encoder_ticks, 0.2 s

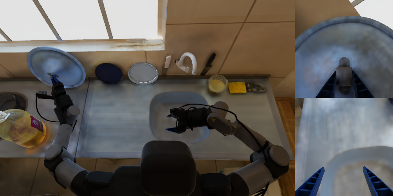R joints -44 -73 31 -121 74 -57 55, 342 -66 256, 10 74 -67, 99 -13 0, 68. L joints -38 61 -37 -56 125 -39 78, 608 620 295, 83 55 13, 18 -47 86, 24. Camera -1 0 1213, 46 5 -89, 2 -100 -4
1544,1212,2396,676,2891,1400,2677,68,1621,2744,1627,1405,3468,1609,2933,24

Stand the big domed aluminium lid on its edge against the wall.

1544,1212,2396,676,2891,1400,2677,69,1587,2704,1612,1483,3416,1626,2887,0
